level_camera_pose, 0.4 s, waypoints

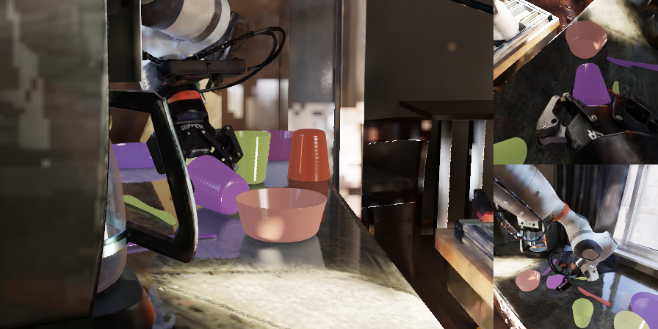R -51 240 1054, 38 76 -53, -81 -1 -58, 75. Camera 271, 0 19 98, 100 0 0
R487560513538576447419499442075

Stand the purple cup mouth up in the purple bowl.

R495532544508597476405500468035
